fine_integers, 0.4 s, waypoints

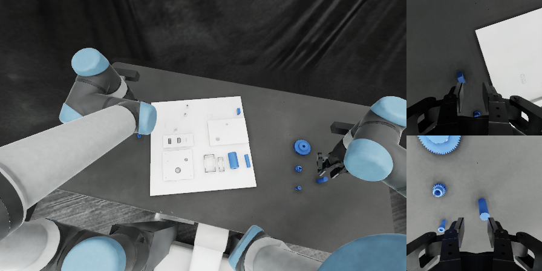R 353 -353 93, -26 -3 -96, -2 -100 4, 31. L 464 341 77, 8 -9 -99, -5 -100 8, 26. Camera 143 26 758, 37 7 -93, 18 -98 0
35278,-35335,9346,30770,-402,-4096,3089,46383,34065,7748,30520,-696,1199,2616

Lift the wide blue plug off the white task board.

48268,-27079,10215,30702,1740,-5538,3098,46195,33797,8162,30361,-1365,1371,2599
